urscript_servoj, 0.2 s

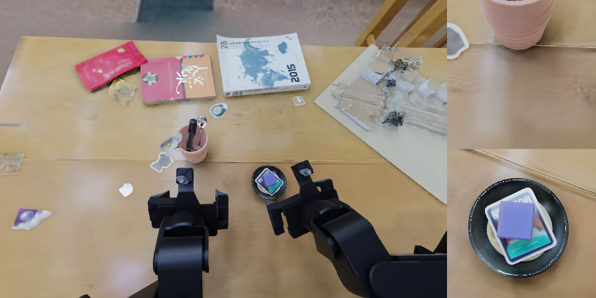R joints -46 28 90 -117 -48 -68 56, 375 -61 114, 50 19 -85, 35 -94 0, 97. L joints 19 -30 -57 118 11 61 -74, 380 152 130, 64 0 -77, 0 -100 0, 99. Camera 303 104 617, 35 -4 -94, -4 -100 3
servoj([-0.8075, 0.4922, 1.5636, -2.0371, -0.8448, -1.1925, 0.9743]) # right
rq_move(6) # right
servoj([0.3371, -0.5154, -0.9997, 2.0512, 0.1968, 1.0654, -1.2902]) # left
rq_move(3) # left

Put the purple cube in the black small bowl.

servoj([-0.7513, 0.5716, 1.6009, -2.1515, -0.7534, -1.2144, 0.8828]) # right
rq_move(0) # right
rq_move(0) # left
